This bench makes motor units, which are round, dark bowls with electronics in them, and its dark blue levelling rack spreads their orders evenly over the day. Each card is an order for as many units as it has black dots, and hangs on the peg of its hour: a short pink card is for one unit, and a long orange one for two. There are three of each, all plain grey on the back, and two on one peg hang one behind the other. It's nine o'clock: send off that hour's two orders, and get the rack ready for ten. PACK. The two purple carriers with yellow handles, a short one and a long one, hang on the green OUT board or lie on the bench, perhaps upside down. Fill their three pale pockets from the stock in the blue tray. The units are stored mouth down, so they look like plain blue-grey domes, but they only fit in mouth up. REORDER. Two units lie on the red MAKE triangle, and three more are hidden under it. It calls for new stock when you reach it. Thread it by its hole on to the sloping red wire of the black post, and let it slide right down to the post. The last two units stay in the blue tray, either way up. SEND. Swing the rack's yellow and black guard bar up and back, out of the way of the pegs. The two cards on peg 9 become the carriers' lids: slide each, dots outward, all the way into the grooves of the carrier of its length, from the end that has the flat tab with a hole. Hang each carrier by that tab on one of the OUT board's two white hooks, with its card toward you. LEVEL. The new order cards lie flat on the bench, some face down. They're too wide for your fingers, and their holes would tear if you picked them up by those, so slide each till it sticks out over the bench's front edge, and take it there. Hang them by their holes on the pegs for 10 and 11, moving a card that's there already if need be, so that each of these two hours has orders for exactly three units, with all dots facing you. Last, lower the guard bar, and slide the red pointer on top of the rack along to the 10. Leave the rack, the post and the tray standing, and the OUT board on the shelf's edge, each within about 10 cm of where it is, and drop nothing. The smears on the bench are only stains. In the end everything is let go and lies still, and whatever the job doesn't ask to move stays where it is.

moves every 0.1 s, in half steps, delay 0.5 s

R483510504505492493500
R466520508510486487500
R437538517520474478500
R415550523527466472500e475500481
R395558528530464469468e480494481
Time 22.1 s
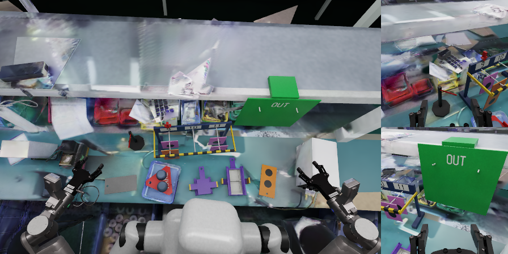C567 R628709296464528589593502537070e614737182 L408708297538525589592497462071e423725174

R388566529528464469468
R384562529533464468476
R385554530537464468493
R389552527539466469500e516508520
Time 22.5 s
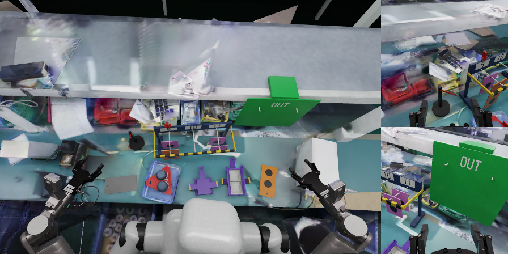C567 R620713298456523587586484548070e611739182 L408708297538525589592497462071e423725174

R394552525539466469500e518510525
R393560516537468468500
R396554519542472468500
R391552522543474470500
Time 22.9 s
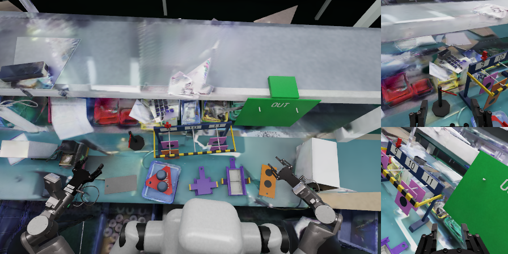C567 R598726304440517578563451559037e609741182 L408708297538525589592497462071e423725174

R388550524545474471500
R394544525539480473500
R402536526535484478500
R429520520525488487500
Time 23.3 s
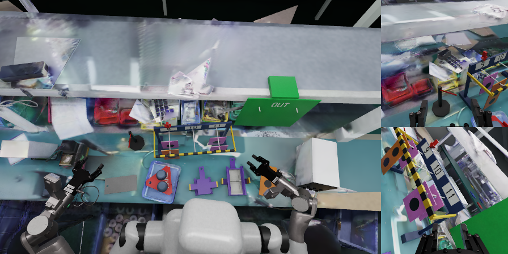C567 R576738309427513567533421551037e609746188 L408708297538525589592497462071e423725174

R450512516516492492500
R475504509510498496500e490506509
R492498503e506498500
R499504497
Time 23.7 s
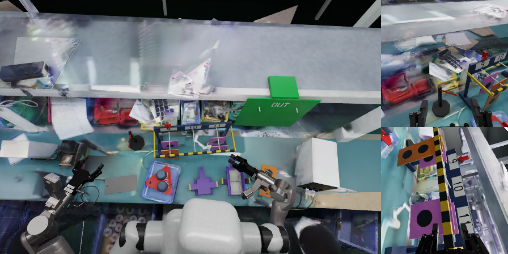C567 R555750313420513558505404529037e598758198 L408708297538525589592497462071e423725174

hold
hold
hold
R486504507
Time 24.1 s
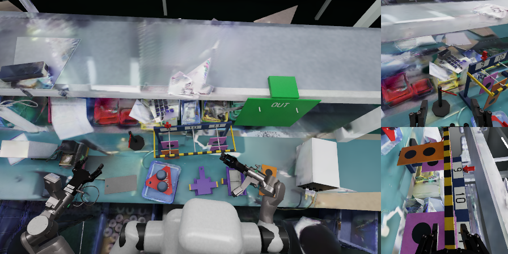C567 R547752316418511556499402518037e590762203 L408708297538525589592497462071e423725174

R473504517
R464502524499498502500e505506524
R461502527e513506527
R462504523
R465500520
R482496512499500502479
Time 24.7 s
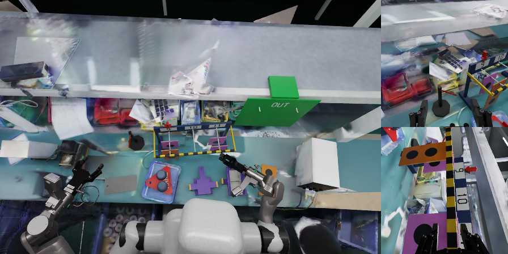C567 R545753316418512556498402518037e590762204 L408708297538525589592497462071e423725174

R493496506499500502479e527496503
R499498502502500501486e530494500
R501506498
R500506500
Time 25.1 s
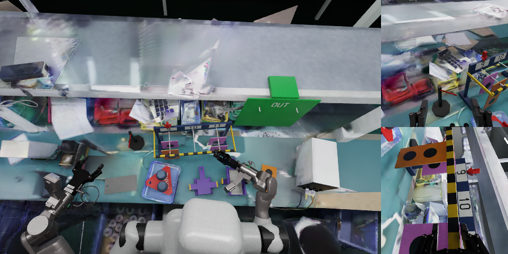C567 R538754321417512555498402519037e590764208 L408708297538525589592497462071e423725174

R500506500
R500504500498500499506
R500504500
R500506500
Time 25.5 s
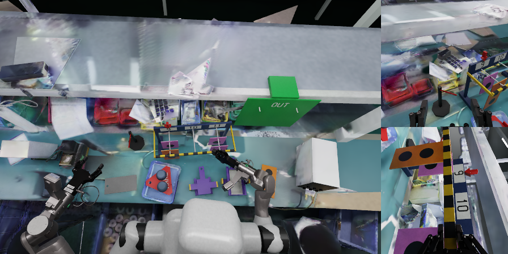C567 R536753322417511555499402518020e592764209 L408708297538525589592497462071e423725174

R500506500
R500504500
R501482503496500498500
R500460504493500497500
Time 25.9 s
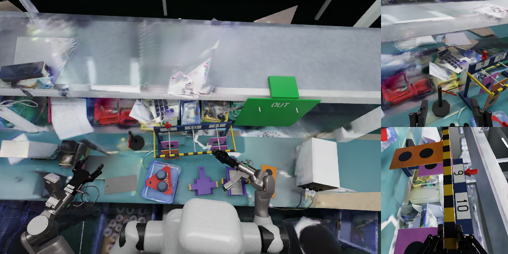C567 R536753322417511555499402518020e592764209 L408708297538525589592497462071e423725174

R499434513493498497500
R498418521492498499500
R496416531492500499500
R495418537494500498500
R493422547494500500500
R493426553494500500500
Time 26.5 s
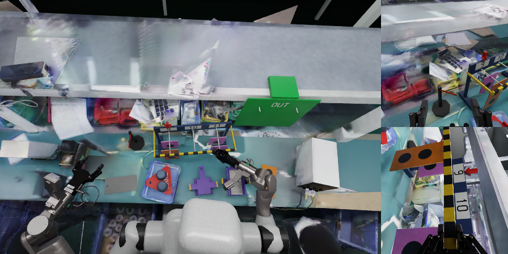C567 R536749323417515554498403524019e596763212 L408708297538525589592497462071e423725174

R493434562494500500500
R494440567492500499500e540458606
R493450573492500499500e542448600
R494460576493500497500
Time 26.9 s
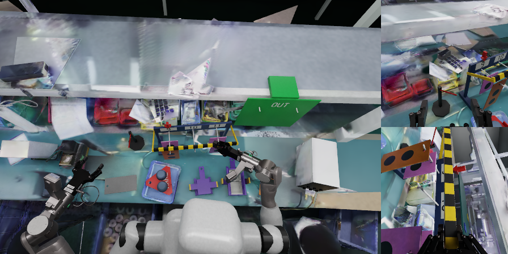C567 R535735329418521552497406533019e604762227 L408708297538525589592497462071e423725174

R495472580490502498500
R494480582490502498500e509450577
R494490571492502499500e516450561
R496498561493502497500
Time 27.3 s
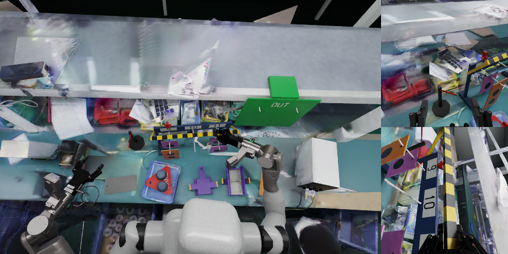C567 R534724340417526550497409541020e609757247 L408708297538525589592497462071e423725174

R498504551492502499500
R498504545494500500500
R500504526e510476517
R502502512e517484505
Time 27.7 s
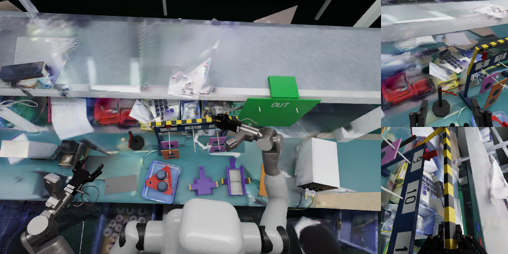C567 R532719355417530548496412547018e610749263 L408708297538525589592497462071e423725174

R505502504
R506502507
R506502507
R505502504
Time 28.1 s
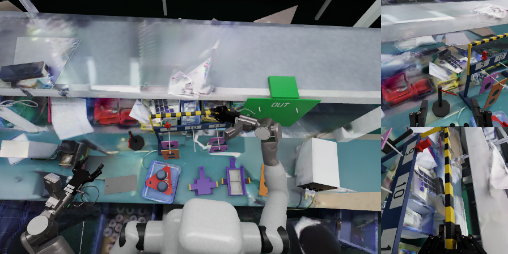C567 R531720364417532546495414551016e609743271 L408708297538525589592497462071e423725174

hold
hold
hold
hold
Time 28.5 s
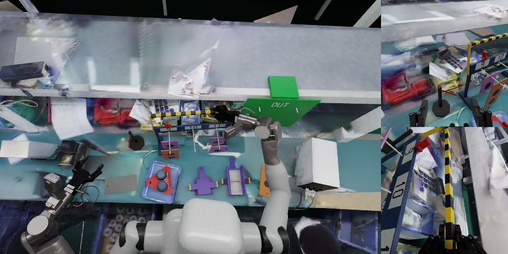C567 R531720364417533546495414552016e611742271 L408708297538525589592497462071e423725174

R500500500500500500514
R500500500500500500512
R520490489500500500507
R541482476e546480478
R562484455497500497500e569472460
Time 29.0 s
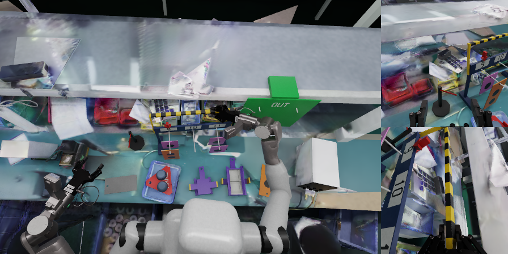C567 R531720365418533546495414551016e611742271 L408708297538525589592497462071e423725174

R576498439491500490500
R554534423482500481500
R531568415476498475500
R514582404474496474500e564458440
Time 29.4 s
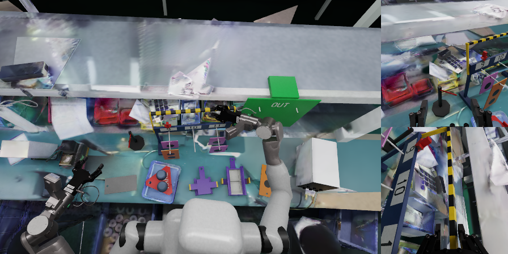C567 R534719363418533546495415552027e614741269 L408708297538525589592497462071e423725174

R515578402475500477500e569446434
R515580398479502478518
R507576395481502483518
R508576393481498488512
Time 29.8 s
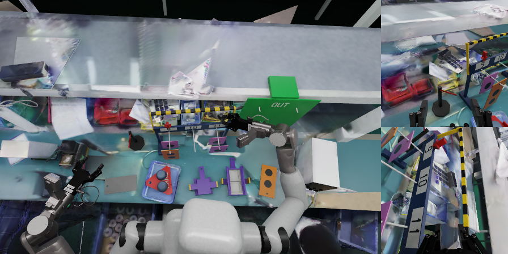C567 R546723350421545542487421560027e626736260 L408708297538525589592497462071e423725174

R510574394484498491500e548420416
R517584403479494493500e540414430
R522598405471488492500
R518606421462498488500
